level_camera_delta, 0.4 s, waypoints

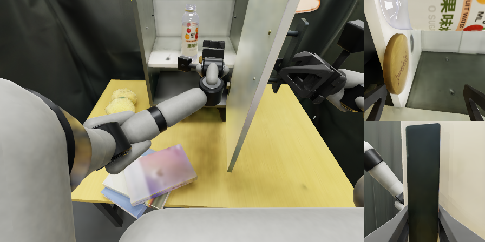R 195 181 321, -95 -30 -7, -7 -1 100, 30. L 106 297 613, 14 12 98, 2 -99 11, 89. Base. Camera 679, 0 72 70, 100 0 0

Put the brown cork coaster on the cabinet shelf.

R500500500500500500489 L501501547501500501501 B500500500
